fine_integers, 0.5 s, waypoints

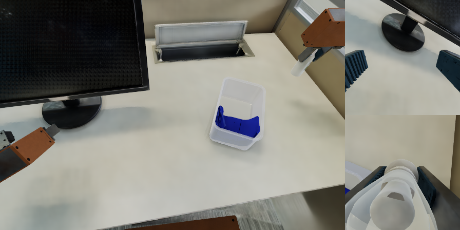R 651 -416 200, 24 -1 -97, -1 -100 0, 35. L 460 391 133, 77 0 -63, 30 -88 36, 88. Camera 215 101 565, 56 -11 -82, -12 -99 5
65138,-41638,20040,31156,-170,3715,3522,46033,39149,13275,25853,6442,12235,8800

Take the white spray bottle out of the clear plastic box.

66016,-47351,10364,31161,-143,3695,2530,46032,39149,13273,25871,6444,12210,8800
